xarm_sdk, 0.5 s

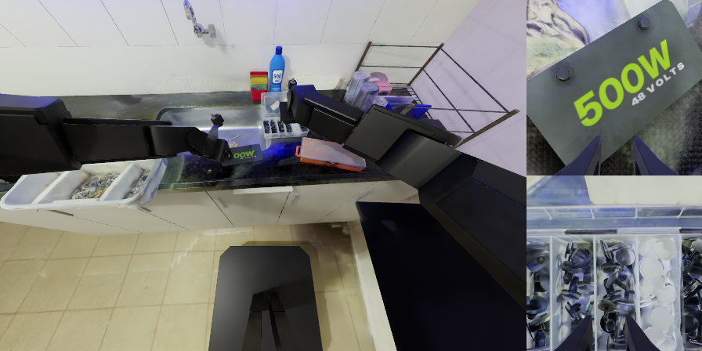R 709 -87 59, 45 3 -89, 9 -100 1, 19. L 542 144 43, 32 -42 -85, -38 -88 29, 20. Base. Camera 219 24 468, 50 -1 -87, 0 -100 1
right.set_servo_cartesian([708.6, -86.9, 59.4, 179.3, -26.9, 5.3])
right.set_gripper_position(165)
left.set_servo_cartesian([542.1, 144.4, 43.0, 161.2, -26.0, -15.2])
left.set_gripper_position(172)
base.move(0.0, 0.0, 0.0)

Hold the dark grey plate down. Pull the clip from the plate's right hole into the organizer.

right.set_servo_cartesian([669.6, -26.2, 64.1, 179.2, -17.6, 10.2])
right.set_gripper_position(355)
left.set_servo_cartesian([542.2, 144.3, 43.1, 161.1, -26.0, -15.2])
left.set_gripper_position(169)
